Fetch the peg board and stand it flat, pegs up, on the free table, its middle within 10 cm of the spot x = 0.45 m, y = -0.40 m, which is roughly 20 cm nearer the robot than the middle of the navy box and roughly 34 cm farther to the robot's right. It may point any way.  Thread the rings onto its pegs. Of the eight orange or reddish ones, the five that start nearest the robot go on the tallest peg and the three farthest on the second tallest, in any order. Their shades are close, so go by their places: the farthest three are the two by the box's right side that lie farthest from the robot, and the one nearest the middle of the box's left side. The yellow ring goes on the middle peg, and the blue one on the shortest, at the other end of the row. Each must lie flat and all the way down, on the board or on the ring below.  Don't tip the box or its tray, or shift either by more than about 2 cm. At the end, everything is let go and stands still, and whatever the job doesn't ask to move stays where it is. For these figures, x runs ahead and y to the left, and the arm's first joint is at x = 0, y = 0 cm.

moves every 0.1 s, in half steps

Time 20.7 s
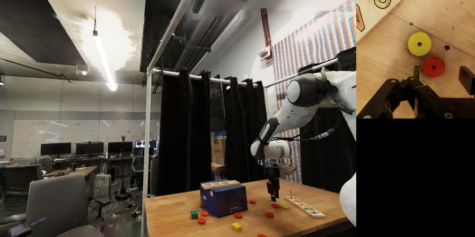C492 R628591462500600499427499432053e618470358

R500494513502494499500
R500494513
R500494513
R501496510
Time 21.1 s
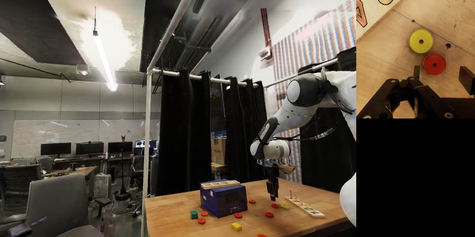C492 R628590463500600500428500430053e618470358

R502498506
hold
hold
hold
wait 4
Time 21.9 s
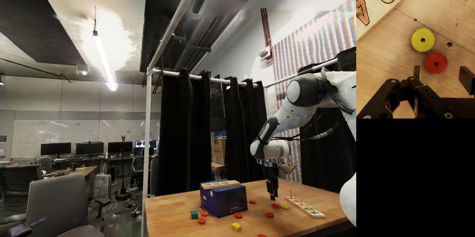C492 R628590464500600500428500430053e618470358

hold
hold
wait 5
R499514498
R500528500
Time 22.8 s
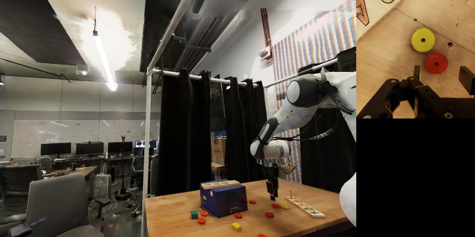C492 R628591464500600499428500430053e618470359

R500536500
R501538502
R500532506
R500526508
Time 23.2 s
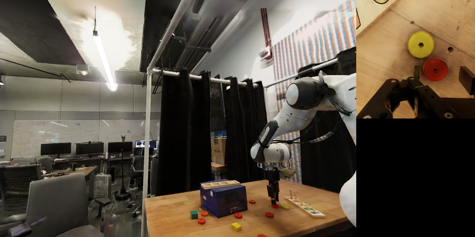C492 R628596462500600497429498430053e619472361

R501524510506500498500
R503520510506502498500
R502518508506502498500
R502518508506502500500
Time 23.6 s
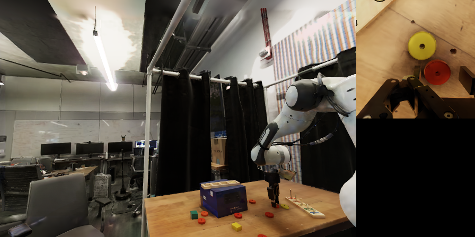C492 R628598463500600497429498430053e619473362

R502514508506502498500
R502510506506502498500
R502506506506502498500
R502504506506502498500
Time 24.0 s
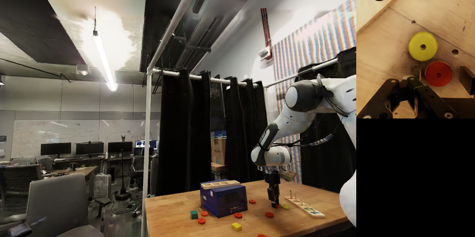C492 R628600463500600497429498429053e619473363

R502504506506502498500
R502504506506502498500
R501504502
hold
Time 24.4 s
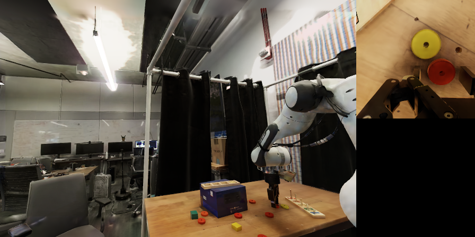C492 R628600464500600500429500429053e619473363

R501502496
R501500496
R501498496
R499496498
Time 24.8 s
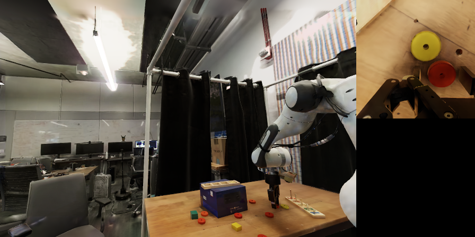C492 R628601464500600500429500430053e619473363

R497496499
R497494499
R497494499
R499496498500500500460
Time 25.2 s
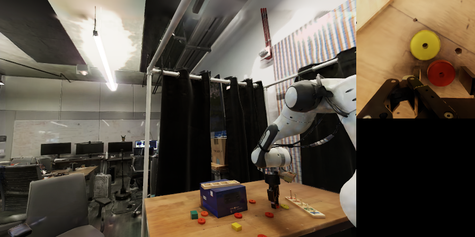C492 R628600464500600500429500430052e619473363

R501496497500500500460
R501498497500500500460
R501500496500500500460
R499454498498500501464
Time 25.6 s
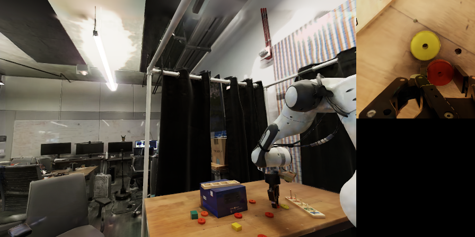C492 R628600464501600500428501430037e619472362

R499408498500500500464
R499412498498500501464
R497432497
R492468496
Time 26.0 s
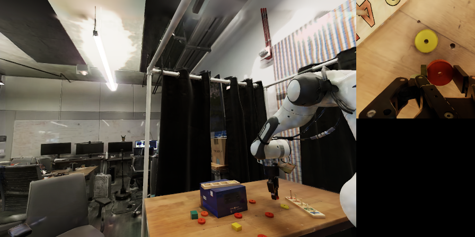C492 R629588464503600502428503430037e617469357

R491494497495500506490
R489506499495500506490
R490506501495500506490
R493504504
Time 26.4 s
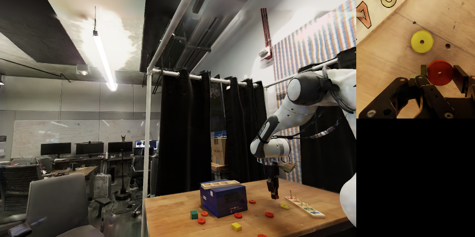C492 R628588463501600500428501431037e617469357

R496502508
R501500510
R502500508
R504500505
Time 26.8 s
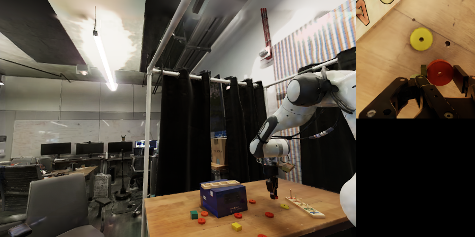C492 R628588464500600499428500431037e617469357

hold
hold
hold
hold
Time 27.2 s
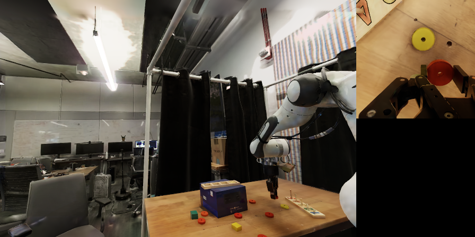C492 R628589464500600499428500430037e618470358

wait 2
R508496504502506499490e502500499
R528490516500522500490e507506508
R559482534500544500490e514514519
R590472554500570500490e523526533
R617468567500588500490e529536546
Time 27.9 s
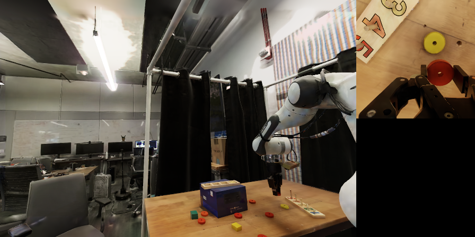C492 R636585468499600500416499446037e620471359

R633468570500600500490e531546553
R634470569499602498490e532550557
R624474562497596499490e530552556
R602478552497582497490e524548549
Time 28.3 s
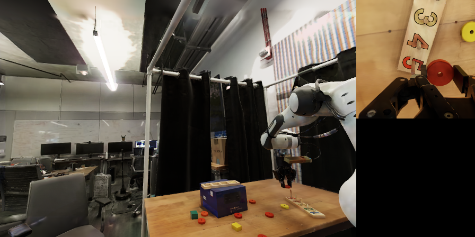C492 R656579475499600500400499491037e625476365

R571486541499560496490e516538539
R538494528499538496490e506526527
R516500518499522496490
R505502511499514498490
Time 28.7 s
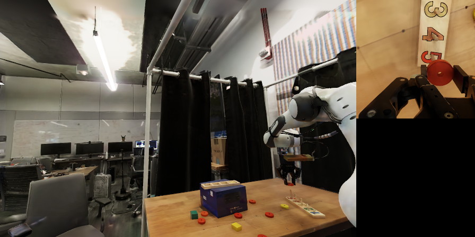C492 R663578479499600500400499508037e627480368

R502502508499510496490
R504500505499508496490
R503500503499508496490
R503500503499506496490
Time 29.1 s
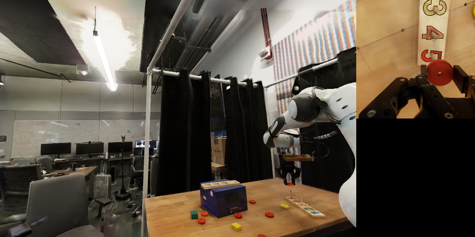C492 R663578479499600500401499511037e627480369

hold
hold
hold
R503500497
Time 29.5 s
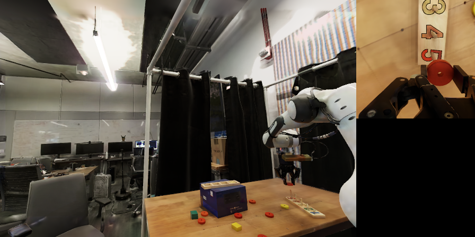C492 R663578480500600500401500512037e626480369

R503500497
R503508497
R501516497
R501522497
R501524497
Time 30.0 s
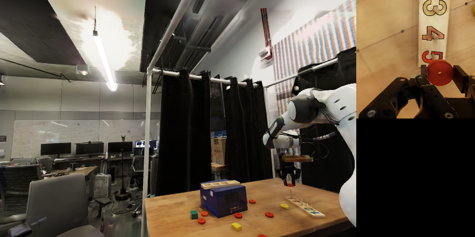C492 R663580479500600499401500512037e626481370

R501522497
R502520499
R503520501
R503514503
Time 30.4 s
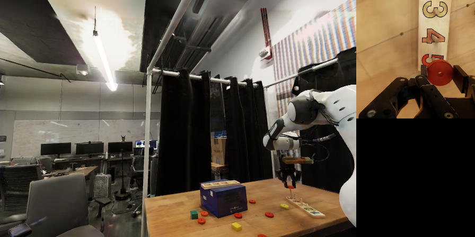C492 R663582479499600498401499512037e627482371

R503510503
R503506503
R503504503
R503504503
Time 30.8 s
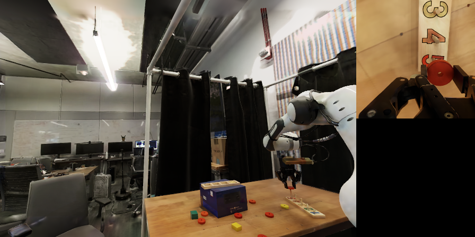C492 R663583479499600498401500512037e627482371

R503504503
R502504499
R501504497
R499500496
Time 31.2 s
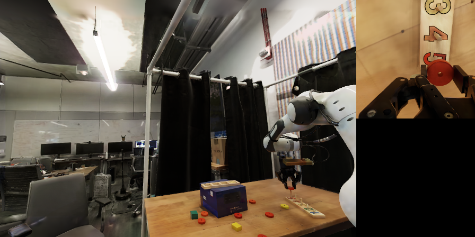C492 R663584480500600500401500512037e627482371

R499498496
R499494496
R499494496
R499494496
R499496496
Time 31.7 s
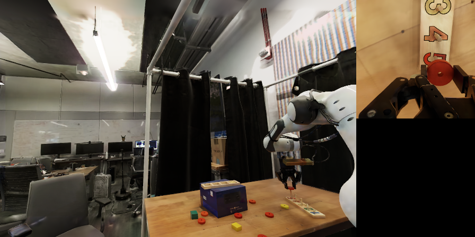C492 R663584480501600500401500512037e626482370

R499498496
hold
hold
hold
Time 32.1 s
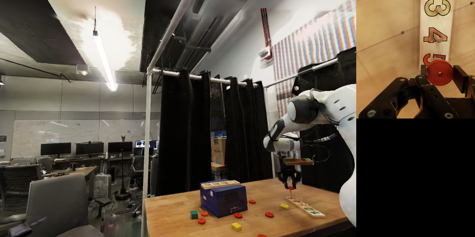C492 R663583479500600500401500512037e626481370

hold
R501502502
R501506502
R501508502
R501512502
R501512502
R501514504
R501512504
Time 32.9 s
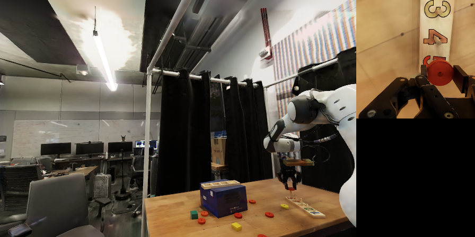C492 R663584479500600500401500512037e626481370

R502510506
R502510506
R502510506
R502510506
R502510506
R501510504
R501510504
R501508504
